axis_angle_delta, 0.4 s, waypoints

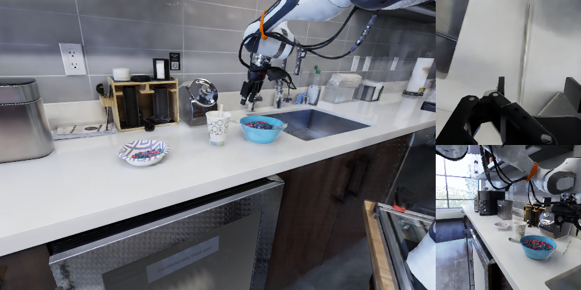R 609 -468 105, 28 -5 -96, 17 99 0, 70. Camera 299 479 325, 39 -83 -40, -90 -44 4

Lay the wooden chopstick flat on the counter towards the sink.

position: -0.2 0.1 0.4; rotation: 0.13 0.82 -0.56 1.4; gripper: 7.0
